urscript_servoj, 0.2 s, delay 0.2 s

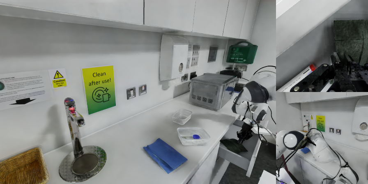R joints -29 46 -32 -106 48 129 -61, 332 -495 -154, 11 19 -98, 49 84 22, 12. Camera 141 643 539, 75 -58 -32, -61 -79 0
servoj([-0.5129, 0.8012, -0.5576, -1.8478, 0.8300, 2.2584, -1.0592])
rq_move(219)

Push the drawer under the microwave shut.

servoj([-0.5062, 0.7972, -0.5640, -1.8509, 0.8289, 2.2561, -1.0592])
rq_move(139)
